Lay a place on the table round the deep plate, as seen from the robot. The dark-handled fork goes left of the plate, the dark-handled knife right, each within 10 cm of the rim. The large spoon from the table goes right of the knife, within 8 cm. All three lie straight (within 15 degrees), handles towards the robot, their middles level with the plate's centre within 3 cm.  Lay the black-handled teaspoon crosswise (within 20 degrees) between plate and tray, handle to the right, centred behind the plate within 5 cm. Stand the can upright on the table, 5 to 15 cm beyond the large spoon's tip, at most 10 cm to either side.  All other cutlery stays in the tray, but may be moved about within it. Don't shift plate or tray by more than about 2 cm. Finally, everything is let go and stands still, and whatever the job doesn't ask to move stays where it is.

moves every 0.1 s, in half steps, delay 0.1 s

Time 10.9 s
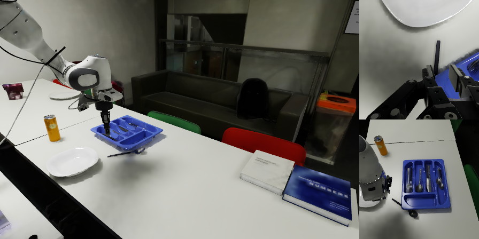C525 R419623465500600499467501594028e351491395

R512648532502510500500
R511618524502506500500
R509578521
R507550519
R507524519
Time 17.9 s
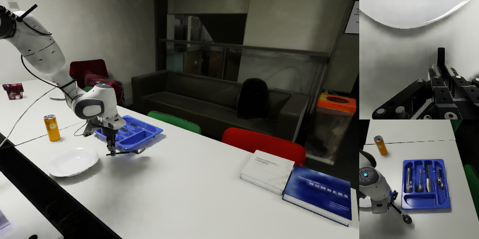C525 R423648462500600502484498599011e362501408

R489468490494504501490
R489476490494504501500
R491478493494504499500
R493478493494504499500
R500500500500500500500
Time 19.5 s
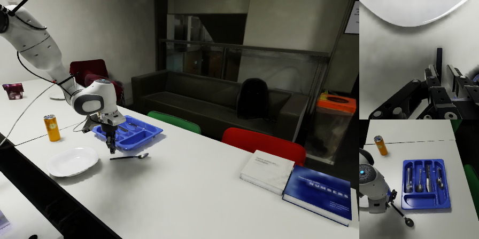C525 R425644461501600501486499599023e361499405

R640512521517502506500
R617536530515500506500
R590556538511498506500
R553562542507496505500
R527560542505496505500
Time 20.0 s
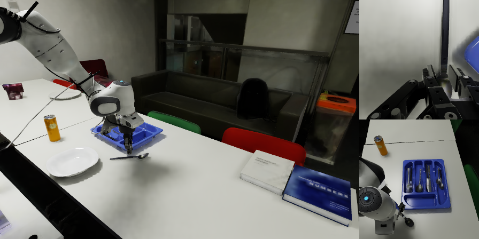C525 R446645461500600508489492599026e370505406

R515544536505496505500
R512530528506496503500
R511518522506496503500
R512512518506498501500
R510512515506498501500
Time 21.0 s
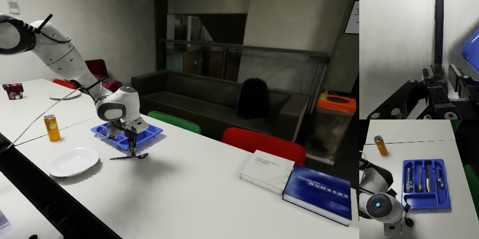C525 R447651466498599510488489599026e375511409

hold
R498496500
R498496500
R498496498
R496496497
R496496497
R496496497
R496496497
R496496497
R496496497
R496496497
R496496497
R496496497
R496498497
R496498497
R496500497
hold
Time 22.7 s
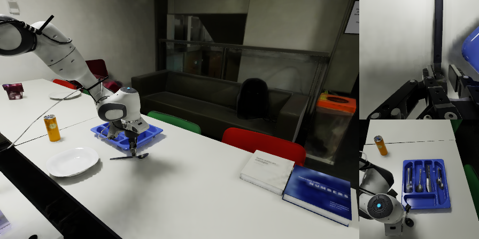C525 R448651466498599511487489599026e375511409

hold
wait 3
R500508502
R500516502498498498500
R502522502
R504528503
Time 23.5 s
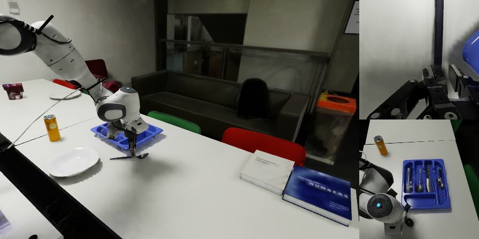C525 R446651466498599510487489599026e375511409

R508530503
R512532502
R512530502
R514528504
R514522504
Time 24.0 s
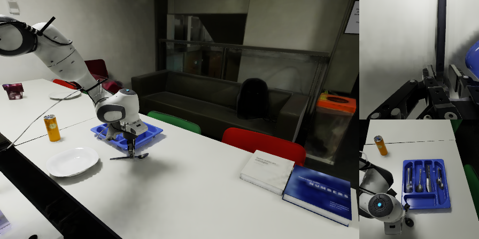C525 R445653465497599509487490599026e375512410

R514518504
R514516504
R514516504
R514516504
R514516504
R512516504
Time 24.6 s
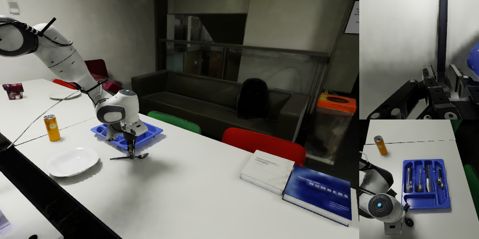C525 R446654465497600510487490599026e375512410

R508514503
R505508505500500500474
R503502505500500500474
R503498506502500500477
R501500504500500500486
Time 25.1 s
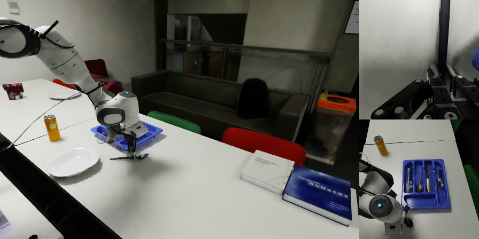C525 R446656465499600510487490599013e376513411

R502500502500500500488
R502500502500500500488
R502500502500500500488
R500500500
hold
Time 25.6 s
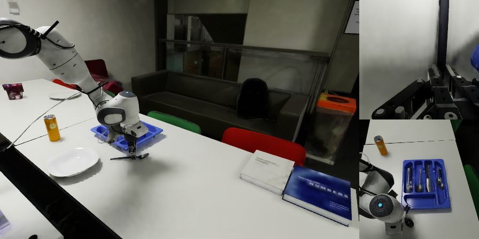C525 R447656466499600510487490599012e376513411

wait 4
R496492497
R497484495
R493460493
R489436490
R489408490
R484388486
R480396481
R479414477
R477444475
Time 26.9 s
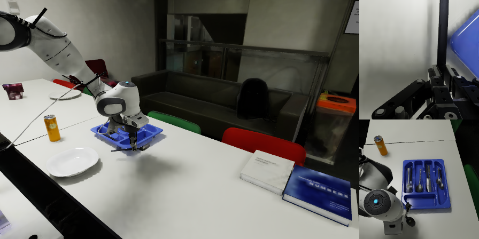C525 R448643468500599512486488598012e372508408

R479470473494502503490
R481484475494502503490
R483488475494502503490
R485486478494502503490
R485486478494502501490
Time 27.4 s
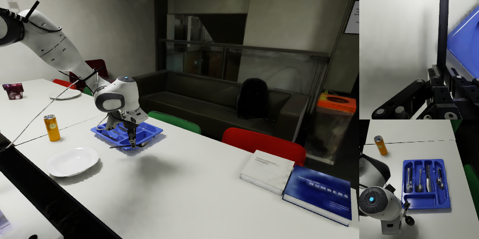C525 R447640467499599512486488598012e370505406

R488486482
R489486488
R493490495
R496496497
hold
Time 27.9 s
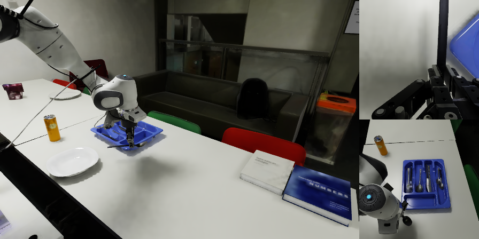C525 R445638465499600510487490599012e369503405

R502504500
R504504501
R504504503
R504504503
R504504503
R504502503
R504502503
R504502503
R504502503
R504502503
R504502503
R504502503
R504502503
R504502503
R499502492
R494502483500498500490
R482500453500484498490
R468500423498470498490
R454494393495440493490
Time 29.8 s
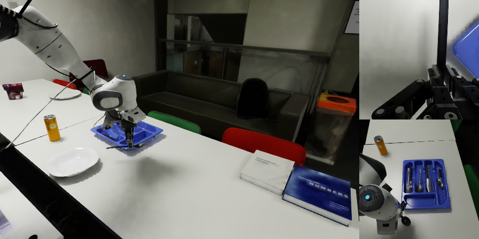C525 R445639462498600509484491598012e368502404

R441484371493418491490
R432476362493402493490
R424474358493394493490
R422486360495408495490
R420500362497422495490
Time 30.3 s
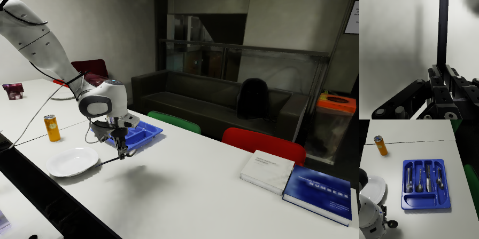C525 R438640440499600501438499579012e365497396

R431530388500448498490
R443554414502468498490
R461566448502482498490
R477572475505488497490
R489562492504492499490
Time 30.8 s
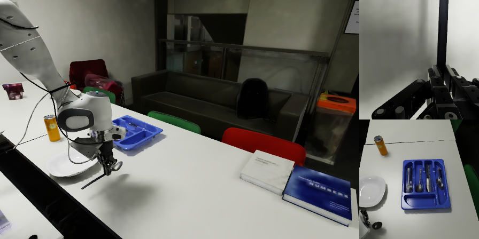C525 R428647422499600498420501560012e363494391

R496550499504494499490
R498534502
R503520505
R505510505
R505506505
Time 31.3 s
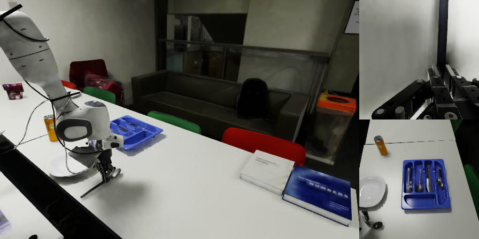C525 R427655421500600498418501558012e368497394

R503504505504498499521
R504502503504498499521
R504502503504498499520
R504502503504498499512
R502502502
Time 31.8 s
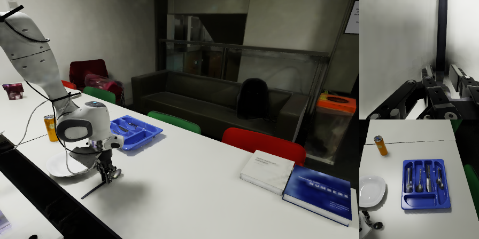C525 R427655422500600498418501558032e368498394

hold
hold
hold
hold
hold
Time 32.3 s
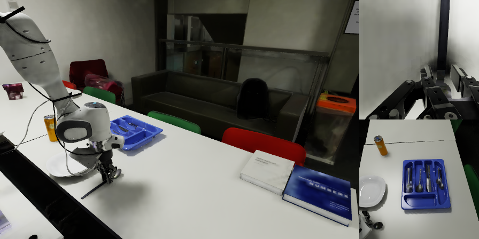C525 R428656422501600499418501557032e369498394

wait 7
R500484500
R500472500
R500434500
R498398500500498502500
R486352502499494504500
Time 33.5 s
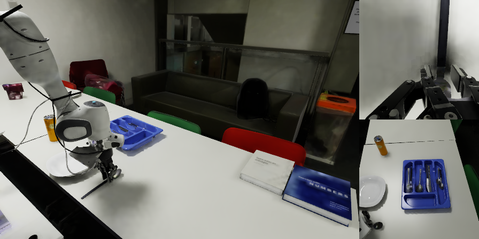C525 R428653423501600500418501557032e366496392

R475318503497490504500
R451308518498484502540
R427310530496482501540
R394340552496480501540
R372370567496480499540
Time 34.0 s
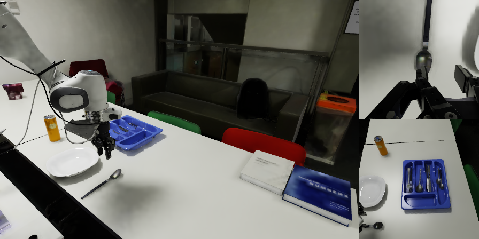C525 R425624429500600502413499550048e347486380

R355412583494478499535
R349444588494476499526
R348474592492476499518
R350490595494476501509
R352498597494476501500
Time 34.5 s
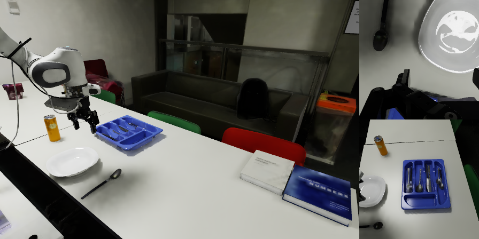C525 R399611448501600502405500533087e331483372

R353500599496476501500
R355502601496478501500
R358502608496478501500
R361504616496480501500
R364508623496480501500
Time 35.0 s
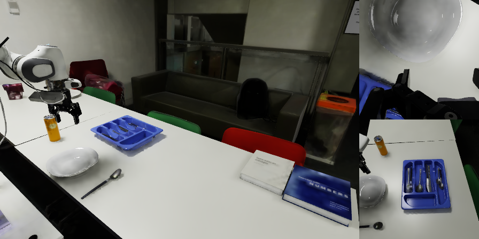C525 R371611466501600502401501514087e328483374

R364510627495482503500
R365514629495484503500
R367514629494488501500
R367516629494490499500
R381514619492494499500
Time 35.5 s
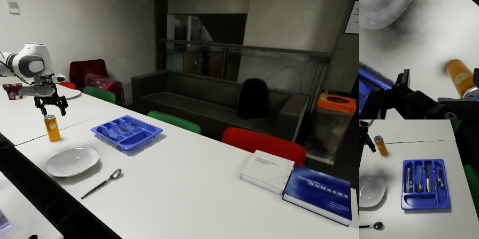C525 R344612488500600503400500499087e330485385

R394514609492498499500
R426512583492502499500
R453510562492504497500
R481508538492506497500
R497504522493506495500
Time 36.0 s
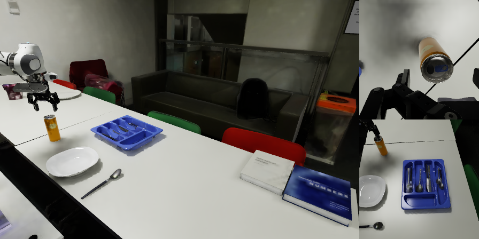C525 R325614504498600503400498495087e333489398

R505502511493506495500
R505500505493504493500
R506500503493504493500
R506500501493504493500
R504500503495504495500
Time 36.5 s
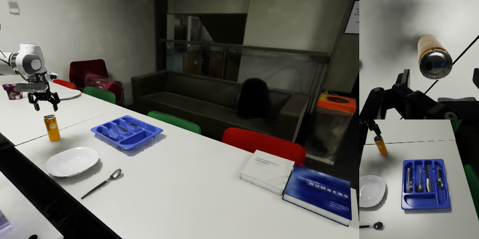C525 R325614505499600502400499496087e333490401

R501500504
hold
hold
hold
hold
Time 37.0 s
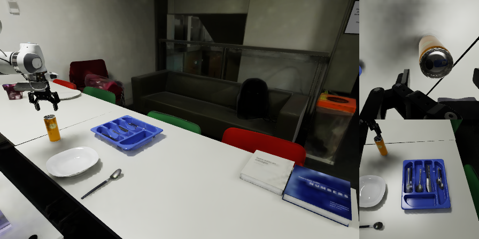C525 R325614506500600500400500497087e334491402

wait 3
R502510500
R506522503
R505544507
R503564510
R498570512
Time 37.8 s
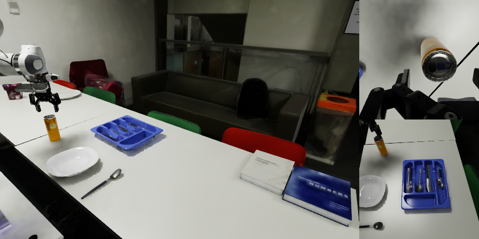C525 R326617505501600498400501497087e334492404

R496568514
R497552506
R496536499
R498520500
R498510500506502501500
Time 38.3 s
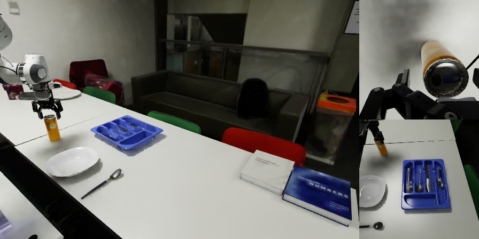C525 R326627505501600497400501497087e336495409

R498504502506502501500
R498504502506502501500
R498502502506500501460
R498502502506500501460
R498502500504500501460
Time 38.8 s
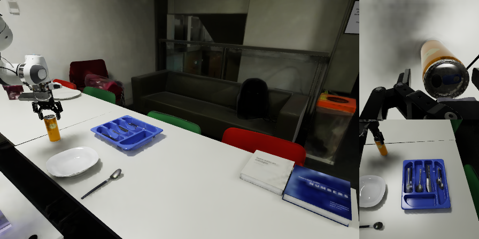C525 R326627506500600498400500497075e336495410

R500502498504500501460
R500500498502500500460
R503498496500500500460
R501500494500500500460
R501500494500500500460
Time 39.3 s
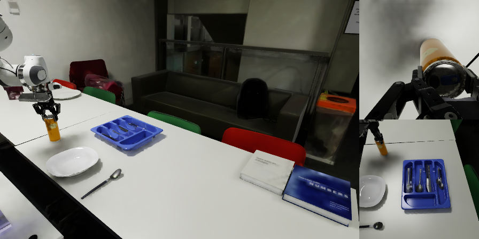C525 R326627506500600500400500497052e336495410

R501500494500500500460
R501500496
R501500496
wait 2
R502492498
R502484498
R502460498
R500438500
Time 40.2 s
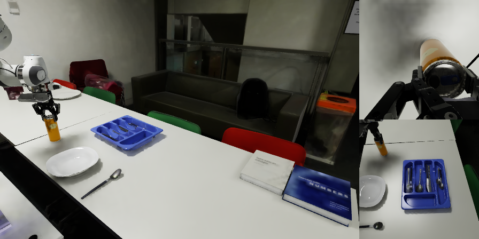C525 R326627506500600500400500497052e336494408

R500410500
R498392500
R496400501
R494416503
R492444503497496504490
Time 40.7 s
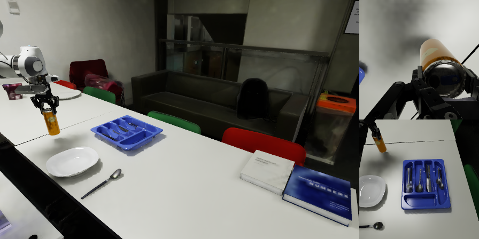C525 R327616505502600501400502499052e333491402

R491466505497494504490
R491478507497494506490
R491482507497494506490
R491482507497494506490
R491482507497496506490
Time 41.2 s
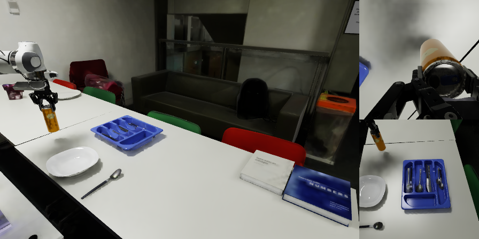C525 R327612505502600501400502499052e332490400

R493484507497496504490
R495486507
R497492506
hold
hold
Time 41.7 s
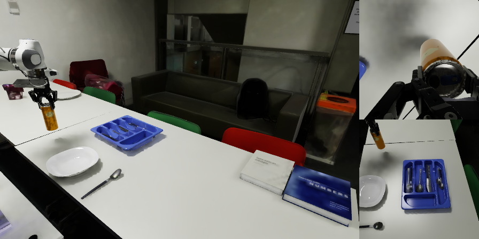C525 R326610506500600500400500497052e333490400

R500504500
R500504500
R500504500
R500504500
R500504500
R500504500
R500504500
R500504500
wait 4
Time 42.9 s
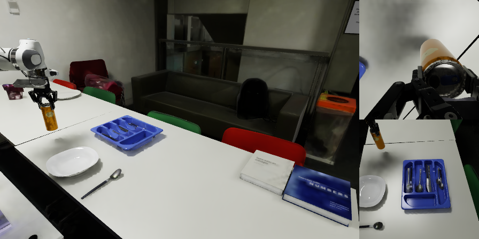C525 R326610505500600500400500497052e333490400

hold
R512500498
R525500493
R562500478500504500490
R591500466
R632496449502510500490
R656492437502516500490
R669486428504524499490
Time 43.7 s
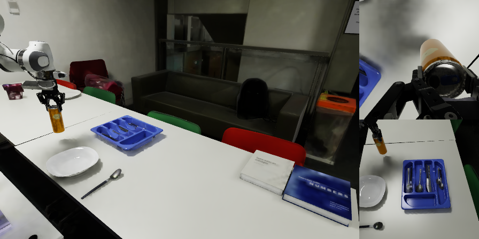C525 R340611502499600498400499501052e335489398

R670486426504530499490
R666486426506536497490
R663486429506540497490
R661488431506544497490
R661490433506548499490
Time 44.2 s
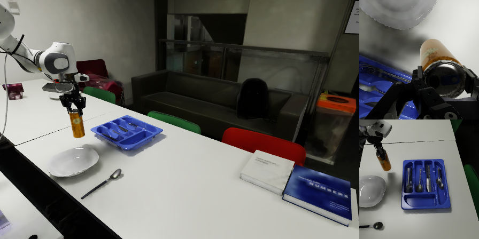C525 R374611489499600497403500524052e339488392

R660490435506550499490
R662490437505552497490
R663490444505554497490
R664492450505556497490
R668498454502554498490
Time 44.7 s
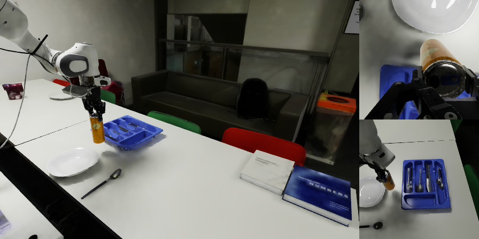C525 R408609473500600499416500555052e346488390

R672502455502552500490
R674504455500548500490
R674504453500544502490
R672510455498538502490
R672516455498532502490
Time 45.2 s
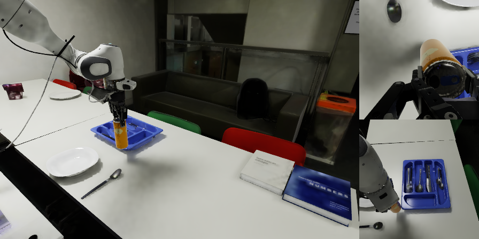C525 R437609462501600501433500574052e355491392

R644540463498522502490
R619564472498516502490
R574584488500508502490
R542592500
R525574507
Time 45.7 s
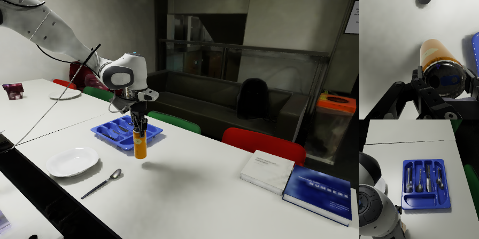C525 R459618454499600499444500583052e368499397

R517554510
R515526510
R513508510
R513498510
R513496510
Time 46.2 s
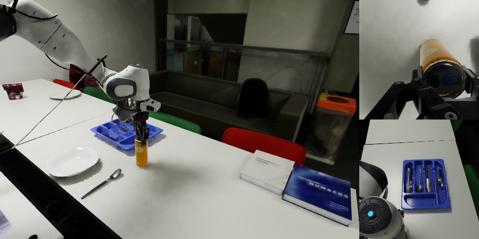C525 R460627453498600499445500583052e372503400

R511502510
R511508510
R509508507
R507508505
R507506505500500498535
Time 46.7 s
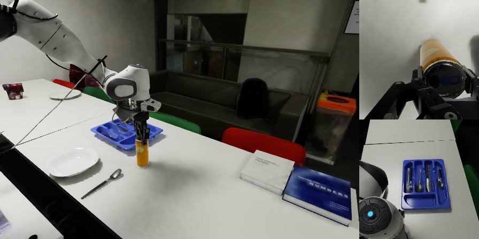C525 R460627454499600500445500583052e372503400

R507504505500500498535
R507502507500500498535
R507502505500500498528
R505504505500500498519
R502506502500500500510
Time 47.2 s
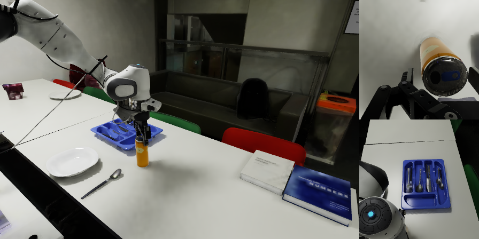C525 R461627455500600500444500583081e372503400

R502506500
R500504500
hold
hold
hold
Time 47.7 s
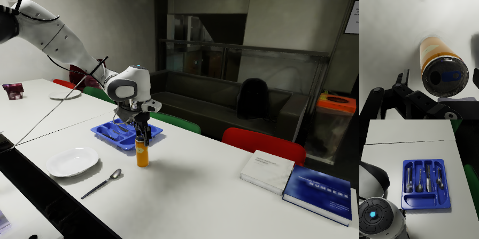C525 R461628455500600500445500583087e372504401

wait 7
R500486500
R500474500
R498438498
R495406495
R486386502
R477380509
